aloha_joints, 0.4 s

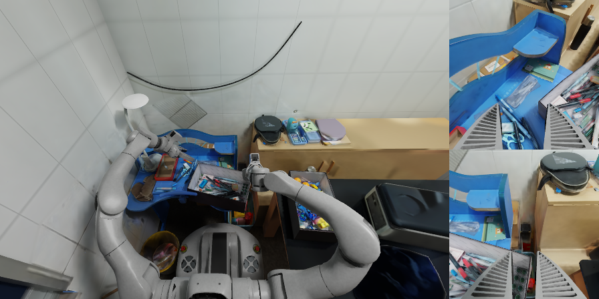R joints 100 -45 -147 -123 172 -22 -50, 552 -178 205, 67 0 -74, 0 -100 0, 38. L joints -66 33 139 -60 -88 40 -58, 683 181 194, 37 -48 -80, -79 -61 0, 78. Camera -73 -59 1041, 69 2 -73, 0 -100 -2
[-1.159, 0.578, 2.431, -1.052, -1.539, 0.700, -1.015, 0.65, 1.749, -0.782, -2.570, -2.147, 3.004, -0.392, -0.870, 0.32]

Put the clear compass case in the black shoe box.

[-0.971, 0.567, 2.373, -0.933, -1.587, 0.544, -0.976, 0.70, 1.749, -0.782, -2.570, -2.147, 3.004, -0.392, -0.870, 0.33]
